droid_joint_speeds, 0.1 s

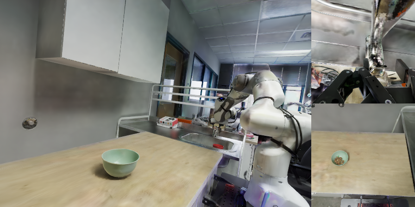R joints -72 43 5 -88 -42 166 47, 332 -780 101, 13 -63 -77, 98 20 0, 50. Camera 107 754 331, 52 -85 -5, -85 -52 12

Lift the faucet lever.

[0.00, -0.01, 0.01, -0.01, 0.01, -0.02, 0.00, 0.48]
